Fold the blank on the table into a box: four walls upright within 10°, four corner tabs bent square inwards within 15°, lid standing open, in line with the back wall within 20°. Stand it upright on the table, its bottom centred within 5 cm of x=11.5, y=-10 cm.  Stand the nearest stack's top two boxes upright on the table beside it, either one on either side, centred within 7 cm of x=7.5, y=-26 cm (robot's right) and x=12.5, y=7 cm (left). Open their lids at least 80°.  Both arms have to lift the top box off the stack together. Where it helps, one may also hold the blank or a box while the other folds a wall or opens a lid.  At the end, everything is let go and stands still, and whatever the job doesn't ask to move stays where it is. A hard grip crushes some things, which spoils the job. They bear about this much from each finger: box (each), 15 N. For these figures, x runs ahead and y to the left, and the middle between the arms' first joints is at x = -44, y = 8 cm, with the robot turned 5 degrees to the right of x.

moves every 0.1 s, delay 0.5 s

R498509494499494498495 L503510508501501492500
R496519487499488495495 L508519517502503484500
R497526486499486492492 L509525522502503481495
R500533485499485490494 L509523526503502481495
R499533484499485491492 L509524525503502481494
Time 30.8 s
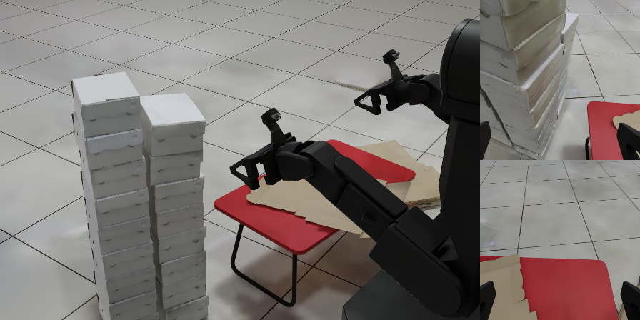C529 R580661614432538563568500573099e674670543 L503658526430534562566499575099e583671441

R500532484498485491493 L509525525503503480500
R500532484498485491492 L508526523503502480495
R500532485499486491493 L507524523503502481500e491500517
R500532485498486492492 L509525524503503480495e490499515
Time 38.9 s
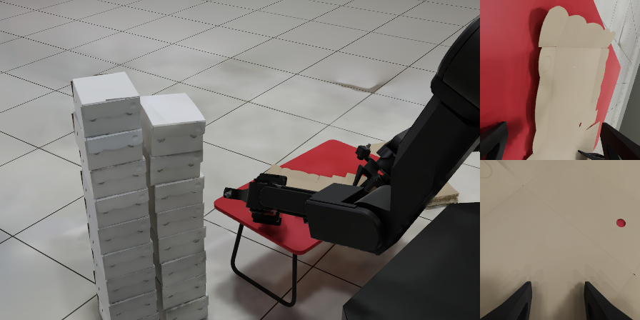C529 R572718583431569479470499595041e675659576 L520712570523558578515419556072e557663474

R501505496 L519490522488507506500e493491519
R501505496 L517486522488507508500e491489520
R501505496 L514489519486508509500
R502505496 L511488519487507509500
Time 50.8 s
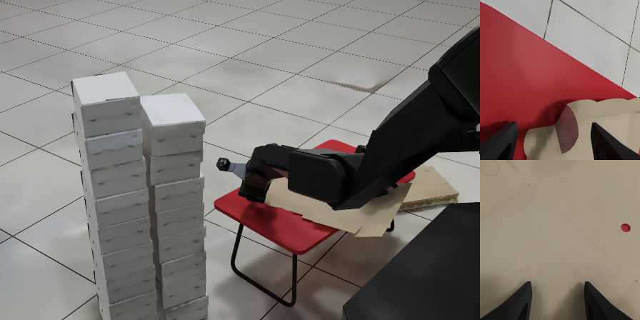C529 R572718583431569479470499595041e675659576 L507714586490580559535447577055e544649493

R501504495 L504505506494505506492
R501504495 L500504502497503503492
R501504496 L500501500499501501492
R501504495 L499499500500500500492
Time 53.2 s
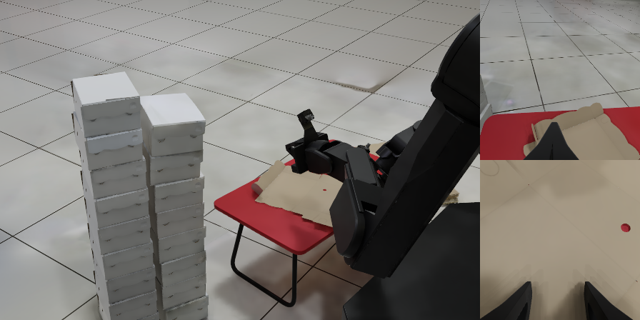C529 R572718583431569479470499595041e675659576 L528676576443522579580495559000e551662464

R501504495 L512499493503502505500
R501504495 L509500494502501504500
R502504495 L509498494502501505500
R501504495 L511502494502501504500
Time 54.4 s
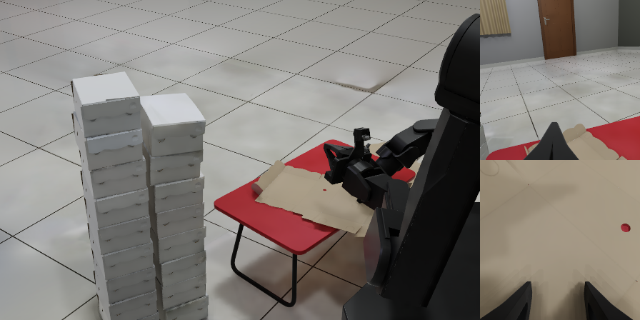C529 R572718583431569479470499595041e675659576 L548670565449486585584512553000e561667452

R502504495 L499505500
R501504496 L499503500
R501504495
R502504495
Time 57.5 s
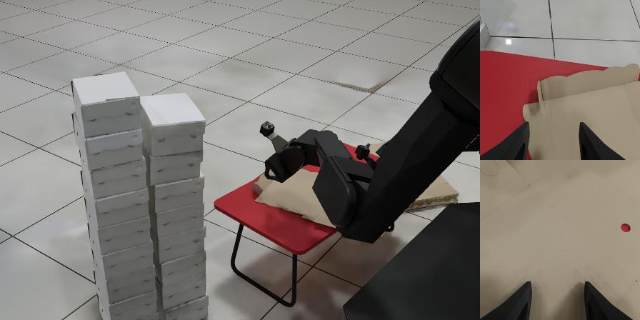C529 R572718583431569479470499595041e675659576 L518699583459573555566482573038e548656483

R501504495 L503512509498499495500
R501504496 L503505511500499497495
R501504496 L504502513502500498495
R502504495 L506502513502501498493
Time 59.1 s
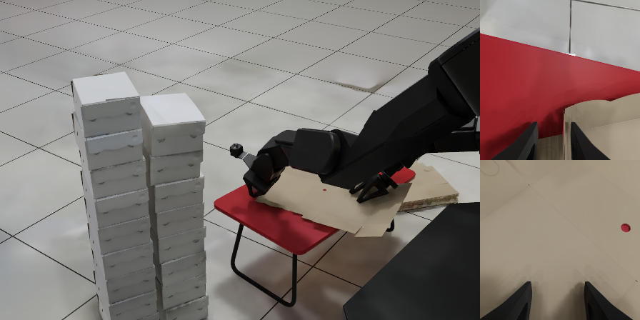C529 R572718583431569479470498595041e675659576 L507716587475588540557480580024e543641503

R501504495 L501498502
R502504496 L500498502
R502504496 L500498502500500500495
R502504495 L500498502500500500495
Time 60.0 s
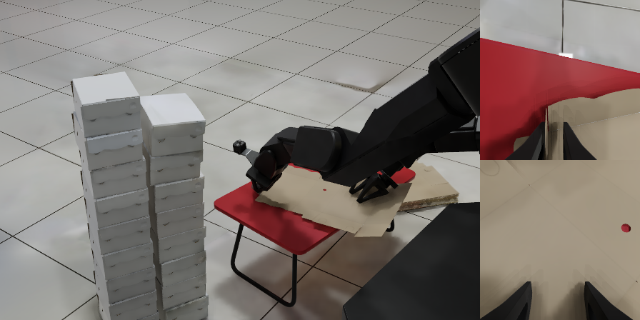C529 R572718583431569479470498595041e675659576 L509715590476588542558479578013e543641504

R502504495 L502501500
R502504495
R502504495
R502504496
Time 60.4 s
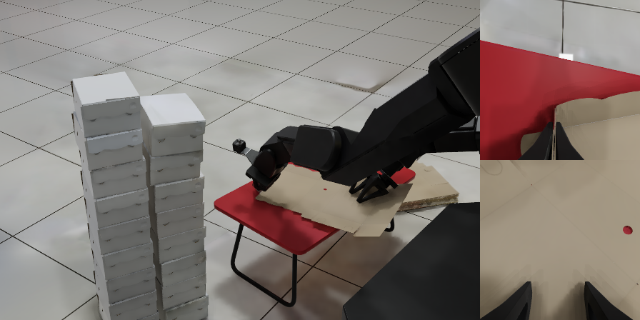C529 R572718583431569479470498595041e675659576 L509715590476588542558479579002e543641505

R501504495
R502504495
R502504495
R502504495
R502504495
R502504495
R502504495
R501504495
R502504495
R502504495
R502504495
R501504495 L502489499504502505500
R502504495 L503478498508504510500
R502504495 L507470496512505513500
R501504495 L506469489512503514500
R502504495 L509467488513503515500
R502504495 L509466487513502515500
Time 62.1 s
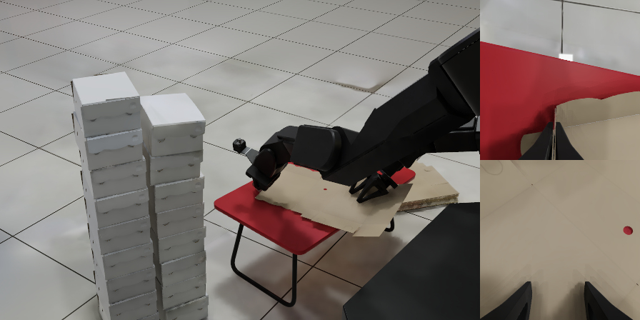C529 R572718583431569479470498595041e675659576 L509715590476588542558479579002e543641505

R501504495 L511467486512502516500
R501504495 L513468485512503516500
R501504495 L515471483512503516500
R501504495 L516473481511502516500
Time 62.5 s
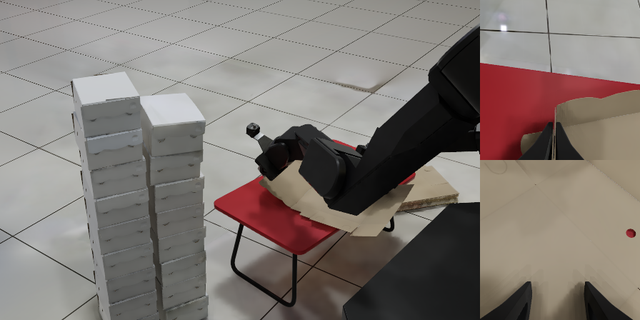C529 R572718583431569479470498595041e675659576 L513702591462574556566480572002e545650492

R502504495 L518475480511503516500
R502504495 L519478479511503516500
R502504495 L520482477510503516500
R501504495 L522485477510502516500
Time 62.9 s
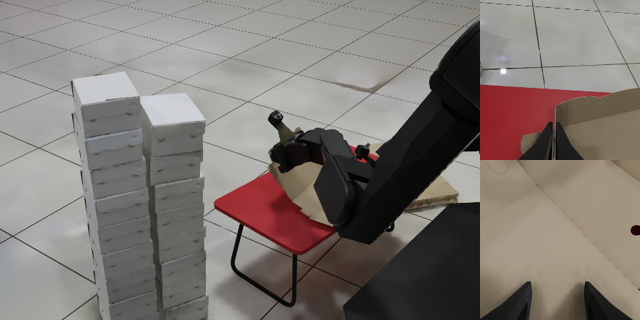C529 R572718583431569480470498595041e675659576 L520689587450553568573484566002e548657480

R502504495 L523488476509502516500
R502504495 L524490476509503516500
R502504495 L522495477508503516500
R502504495 L517498479506502514500
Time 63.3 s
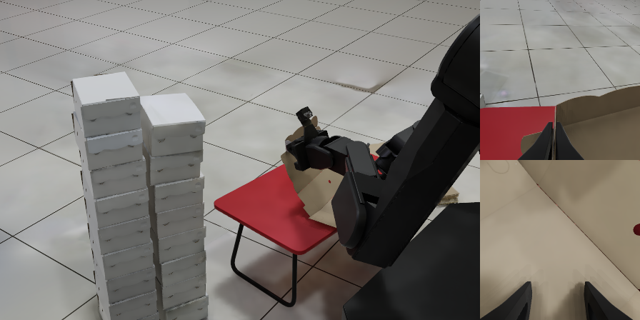C529 R572718584431569480470498595041e675659576 L529679582444529577579491561002e553662471

R502504495 L513500483504501511500
R502504495 L504501488502501507500e505502488
R502504495 L503502489501501506500e505502489
R502504494 L502502489502500506500
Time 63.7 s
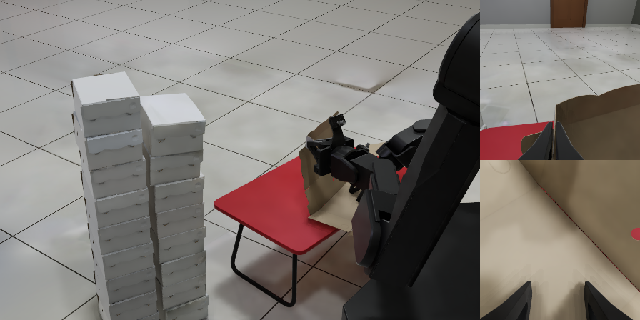C529 R572718584431569480470498596041e675659576 L541674574443504582582501557002e558665463

R502504494 L501502489502499506500
R502504494 L500503490501499506500
R502504494 L498504491501499506500
R502504494 L499505491501499506500
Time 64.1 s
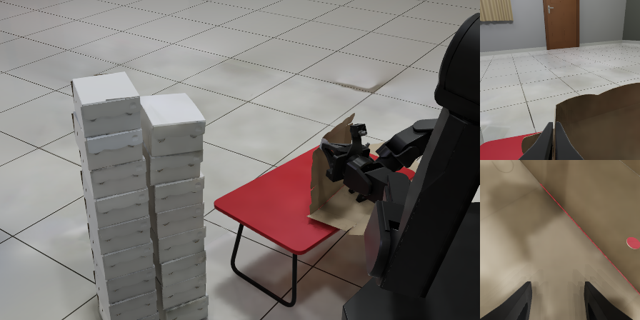C529 R571718584430569480471498596041e675659576 L548673570446492584583508555002e562667458

R503504494 L500505491500500506500
R503504495 L500505491500500505500
R503504495 L498504493500500504500
R503504495 L497504495499499503500
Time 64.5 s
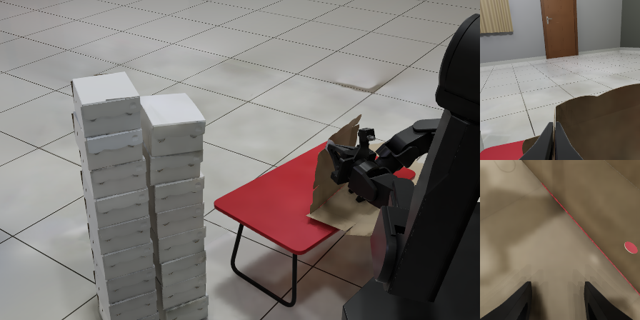C529 R571718584430569480471498596041e674659576 L551672568447486584583510554001e565668456

R503504495 L495504496499499503500
R503504495 L495504496
R503504495 L494504496
R503504495 L494504496
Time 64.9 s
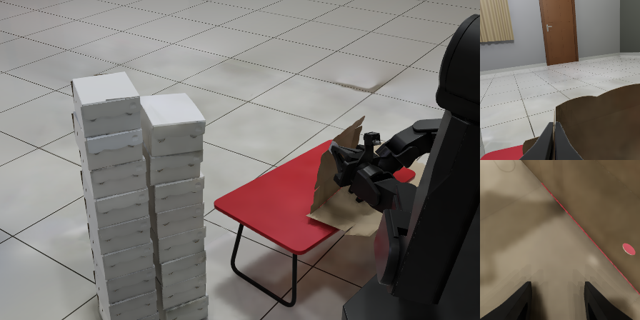C529 R571718584430569480471498596041e674659576 L553672567448482583583512554001e566668455

R503504495 L495503496
R502504495 L495503496
R503504496 L496503497
R503504496 L497503499
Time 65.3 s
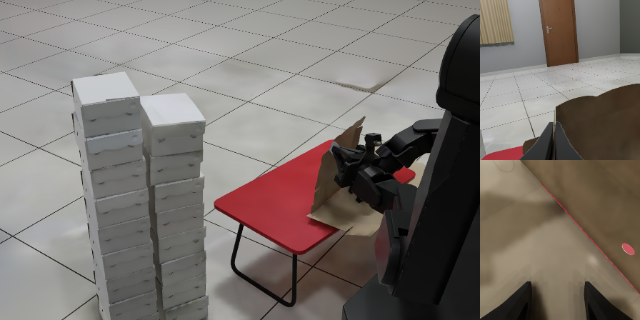C529 R571718584430569480471498596041e674659576 L554672566448481583583513555001e566668455

R503504496 L497503499
R503504496 L498502499
R503504496 L498501499
R503504497
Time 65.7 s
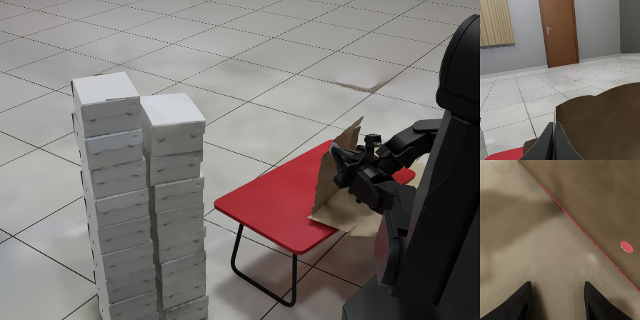C529 R571718583431569480470498595041e674659576 L553672566448480583583514555001e566668455

R503504497
R503504497
R503504497
R503504497
R503504497
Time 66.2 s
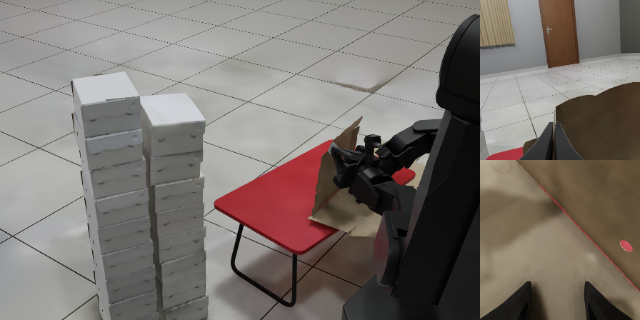C529 R571718583431569479470498595041e674659576 L553673565448480583582514555001e565668454

R503504497 L500501500500500500519
R503504497 L499501500500500500519
R503504497 L500501500500501500513
R503504497 L502501501
R503504497
R503504497
R503504497
R505495500499497499500 L509503488499500500510
R507486503499494499500 L517507476497500500510
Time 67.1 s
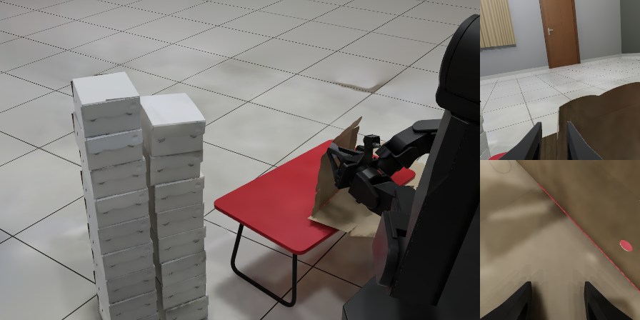C529 R571718583431569479470499595041e674659576 L552672565448480583582515555019e565668454

R505487505500495500500 L515506479498501500506
R506486518502490502495 L520509484492504501508
R507485525502483502495 L519506490487504505508
R508485540504482501492 L520503490485505506510
R506484542504483502492 L518505493485506506507
R504487529502482502492 L518502496486506506509
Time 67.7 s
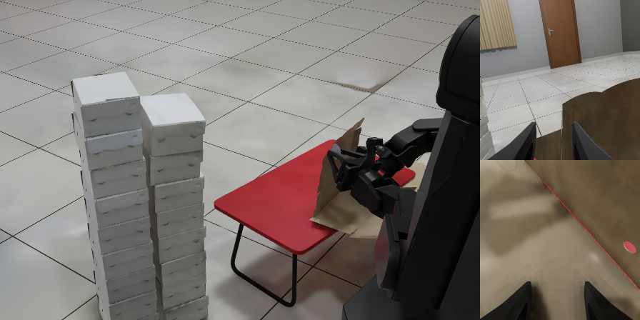C529 R573718581434570475466502594041e674658578 L554674561448481583582518555028e565668451

R501490520501481501492 L516501496485506506507
R496491513502481501493 L518501496485506505509
R493490508502481502500 L517501495486506506507e492496495
R491496502502486502500 L517501496486506506509e494497497
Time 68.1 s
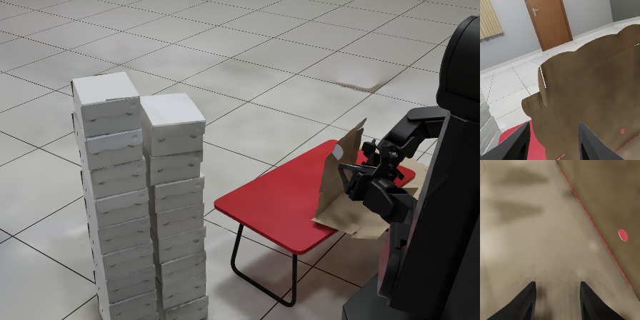C529 R578717585441570459444502583032e670651588 L561680556453497588582534545039e563667446

R488502498501491501500 L517503495485505505507
R489504497500496502500 L519504496485505506509
R489506497500498502500 L519504499486506506507
R500500500500500500500 L500500500500500500500
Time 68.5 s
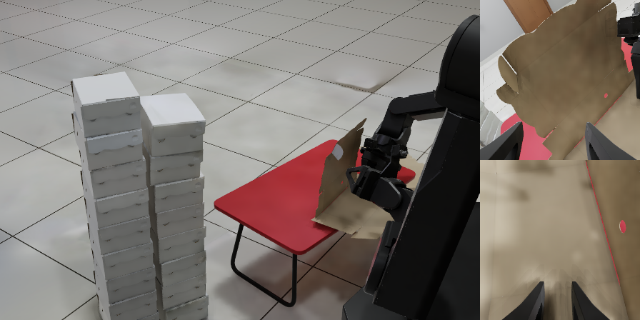C529 R580717589455570445423501564021e660642599 L566684555459515590581551529049e558665444

R500500500 L500500500500500500500
L502509496494500501500
L503503499
L502500499
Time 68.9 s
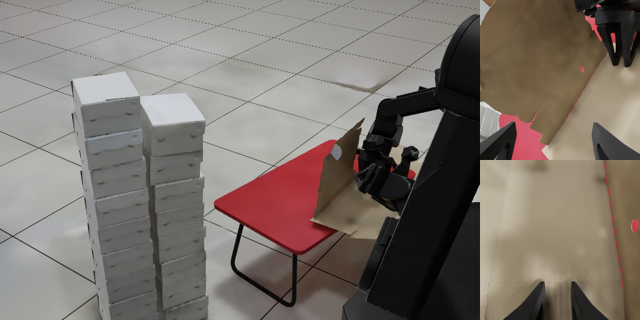C529 R579718590461571441417501556020e653638603 L572689553462535586577563509060e556664444

L502500499
L510507500493503502522
L519514500486505505522
L524513503484506507513
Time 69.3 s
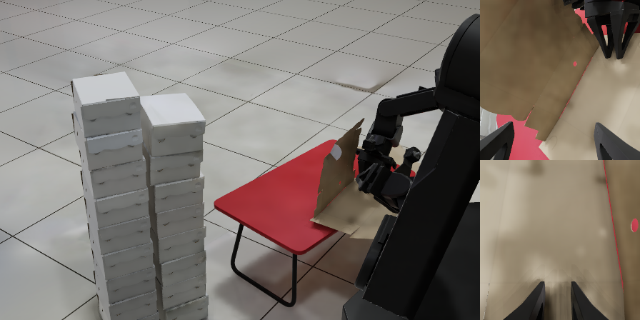C529 R579718590461571441417501556020e653638602 L572689553462537585577564506062e555663445

L526511506485506506500
R501500500 L527507510488506504500
L523506509490505504500
R501501500 L519506507491504503500
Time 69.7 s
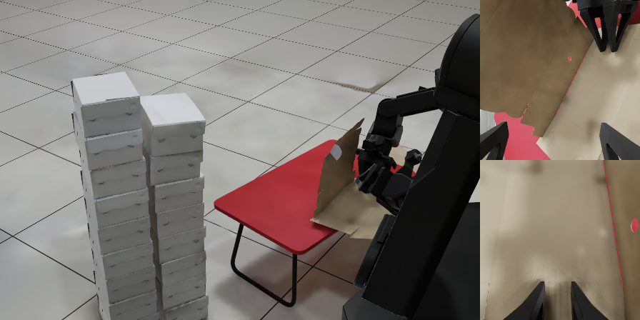C529 R579718590461571441417501556020e653638602 L574692552463543582575566499077e554663446

R502502500 L514502507496503501500
R502502500 L513500507497502501500
R501502500 L512503504495502501500
R502503500 L515502506496503501500
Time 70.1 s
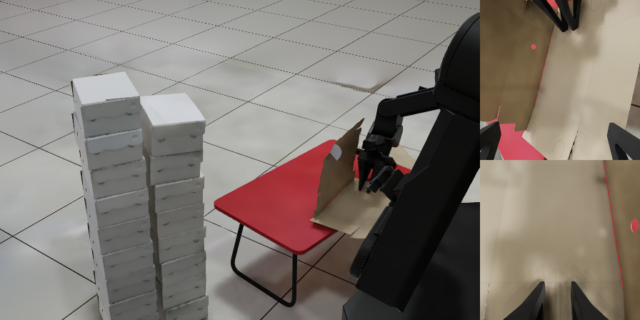C529 R579718590461571441417501556020e653638602 L581699552464558573568570478084e554664452

R502503500 L514501507497503501500
R502503500 L513501506496502501500
R502504500 L513501506496502500500
R502504500 L513500507498502500500
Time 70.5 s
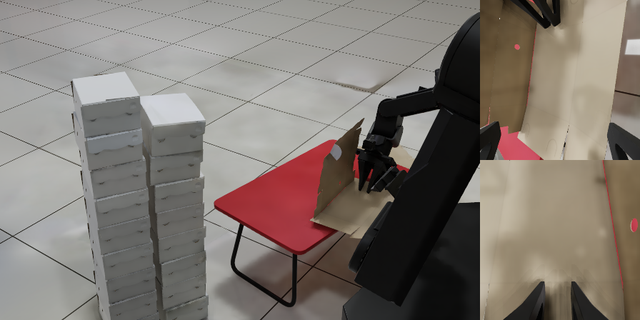C529 R579718590461570441417501556020e653638603 L583701552463563569564571470084e554664456

R502504500 L510498506
R502504500 L508498505
R502504500 L507496505
R502504500 L507497505
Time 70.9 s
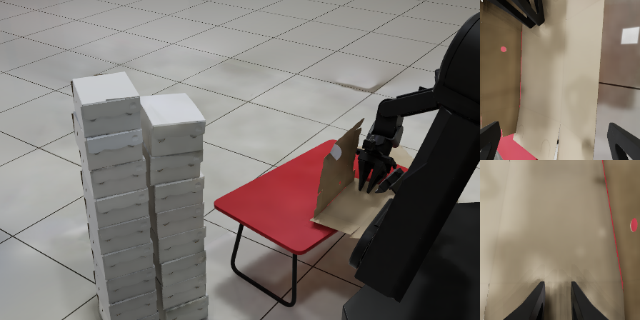C529 R579718590460570441417501556020e653638603 L586704552463567564561570462084e555664459

R502504500 L507496505
R502504500 L507496505
R502504500 L506497504
R502504500 L503498502
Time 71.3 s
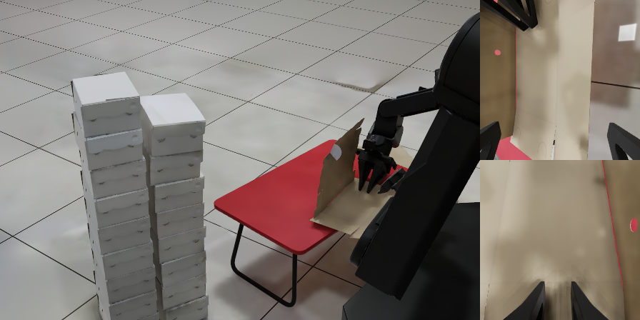C529 R579718590460570440417501556020e653638603 L587704552463568563561569461084e556665461

R502504500
R502504500
R502504500
R502504500
R502504500
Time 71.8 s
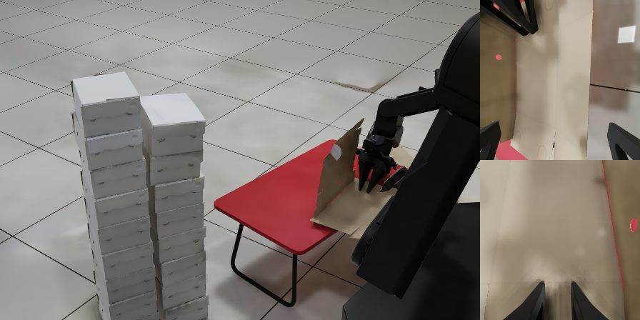C529 R579718590460570440417501556020e653638603 L589704553464568564561569461084e557665462

R502504500
R502504500
R502504500 L497504506
R502504500 L493509512500501499500
R502504500 L490513513
R502504500 L488514511499500501500
R502504500 L489514509
R502504500 L489512509
R502504500 L486503509497498498500
R502504500 L484495510496498495500
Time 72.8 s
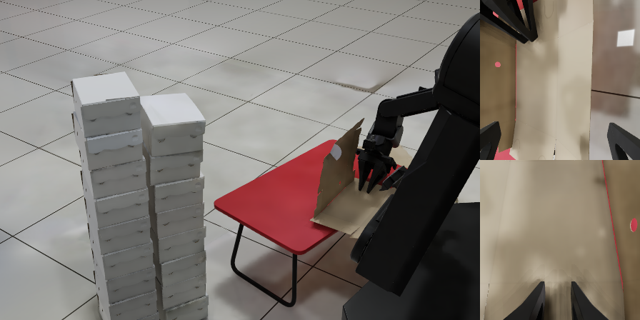C529 R579718590460570440417501556020e653638603 L589705556466568565560569460084e556665464

R502504500 L479484514496498492500
R502504500 L480479513494498489500
R502504500 L489483508498498493495
R502504500 L496492502501499498495
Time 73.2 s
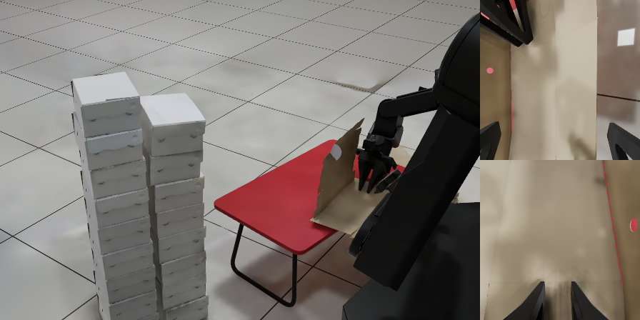C529 R579718590460570440417501556020e653638603 L587710559467569564560568458084e555664467

R502504500 L505504493499499498492
R502504500 L508507491498499497492
R502504500 L510509490498499496492
R502504500 L510508491498499496492
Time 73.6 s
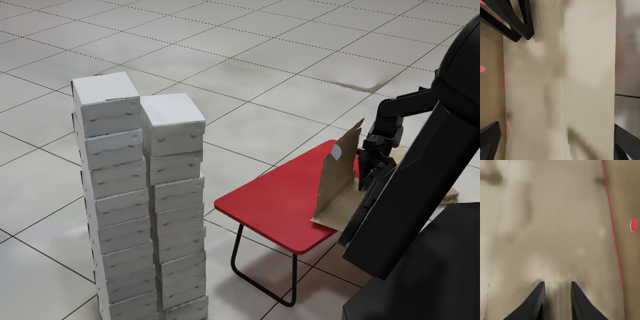C529 R579718590460570440417501556020e653638603 L582707563475578557568556452083e551661470

R502504500 L507506493499499497492
R502504500 L504503496499500498492
R502504500 L502502497499500499492
R502504500 L501501497500499499492
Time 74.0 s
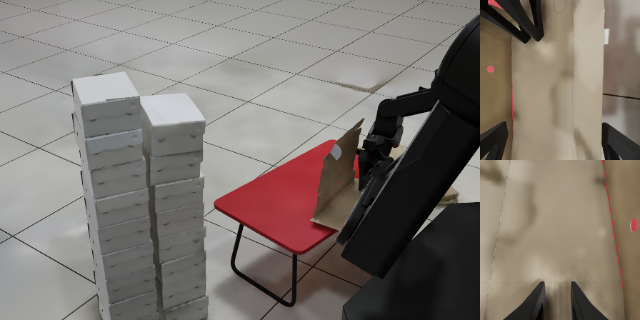C529 R579718590460570440417501556020e653638603 L582706563476579557569555453071e551661470

R502504500 L501501498500499499492
R502504500 L502502497500500499492
R502504500 L501501497500500499492
R502504500 L501502497499499499492
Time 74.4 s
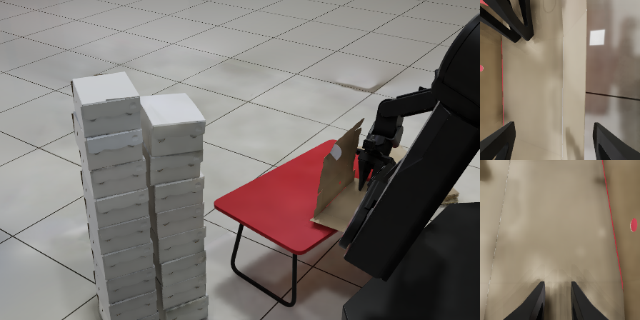C529 R579718590460570440417501556020e653638603 L583707562477580556570553452059e552662469

R502504500 L499500498500499500492
R502504500 L500500499500500500492
R502504500 L500500500500500500492
R502504500 L499500500500500500492
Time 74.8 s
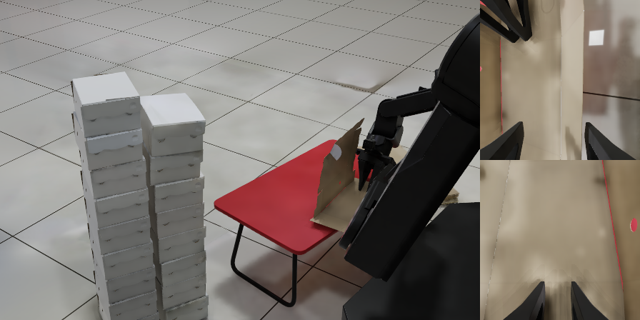C529 R579718590460570440417501556020e653638603 L584708562478580556570553452046e552662469

R502504500 L499500500500500500492
R502504500 L499500500500500500492
R502504500 L499499500500500500492
R502504500 L500499500500500500492
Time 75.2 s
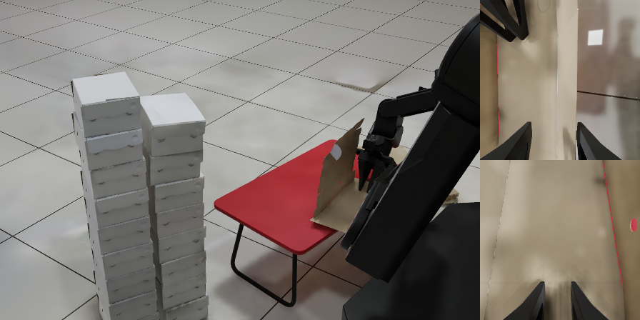C529 R579718590460570440417501556020e653638603 L584708561478580556570553452033e552662468

R502504500 L500499500500500500492
R502504500 L500500500500500500493
R502504500 L499500500500500500495
R502504500 L500500500500500500495
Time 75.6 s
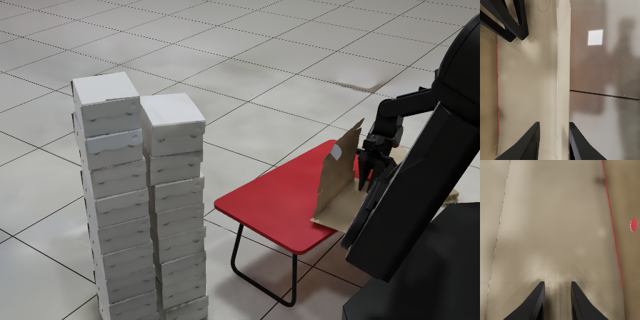C529 R579718590460570440417501556020e653638603 L584708561478580556570553452020e552662468

R502504500 L500500500500500500495
R502504500
R502504500
R502504500
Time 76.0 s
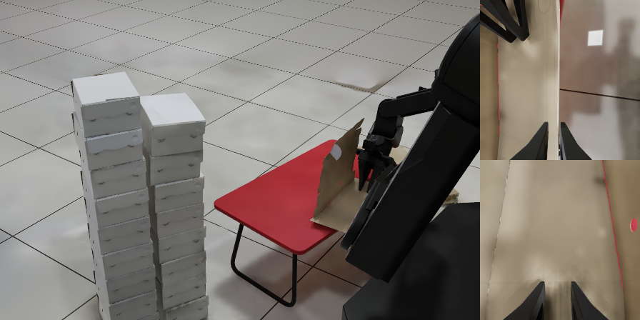C529 R579718590460570440417501556020e653638603 L584708561478580556570553452007e552662468

R502504500 L499500501500500500506
R508494509
R514483518
R511483518
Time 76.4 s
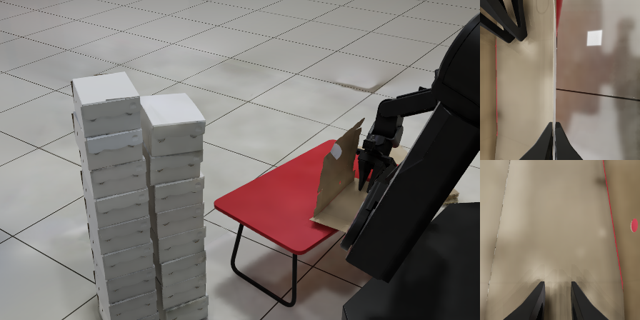C529 R579718590460570440417501556020e653638603 L585708561478580556570552452001e552662468

R511480529501501502515
R508479528500500503515
R510478536502499502510
R512476542501506504522 L497499501496500494500
R512477542499511506521 L495497503492500488500
R507479532497516508532 L490493507491500488500
R503483524497518508521 L486491510491499488500
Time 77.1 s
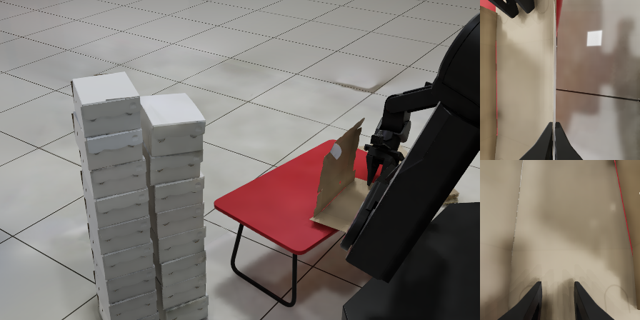C529 R587717595463570440417504556029e657635605 L585708561479580556570552452001e552662468

R501485515495517509532 L484494510491499488500
R499484515495517509522 L486496510491498487500e494494512
R493488509498513508519 L488496510490498487500e496495514
R490494500499508507509 L490496511490499486500
